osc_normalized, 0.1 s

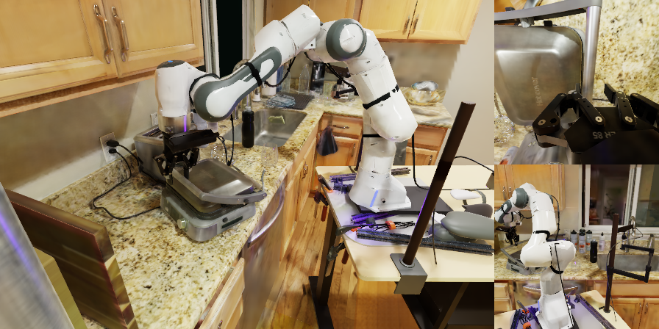R 684 175 196, 7 -2 -100, 74 67 4, 48. Camera 455 896 639, 2 -88 -48, -100 -2 0

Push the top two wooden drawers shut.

[-0.057, 0.086, 0.081, -0.065, -0.002, 0.014, -0.15]
